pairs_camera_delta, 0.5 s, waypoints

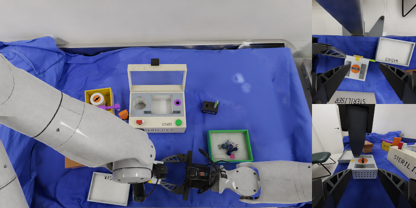R 23 223 750, -95 -4 31, 16 -92 37, 60. L -43 223 705, 3 44 90, -100 6 0, 85. Camera 825, 0 -37 -93

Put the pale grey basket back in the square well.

R: grip=-41 | L: position x=+24 y=+10 z=-7 rotation rx=+4.3 ry=+3.7 rz=+11.3 grip=+1
